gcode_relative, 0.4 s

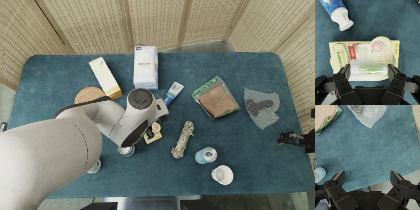R 298 -506 240, 0 1 -100, -32 -95 -1, 85. L 420 -1 63, -1 0 -100, -92 -38 1, 68. Camera 230 -35 876, 33 -2 -94, -3 -100 2

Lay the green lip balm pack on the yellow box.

T2 G91 G1 X0.0 Y-0.7 Z-12.8 A0.2 B-0.4 C0.7 S27.8
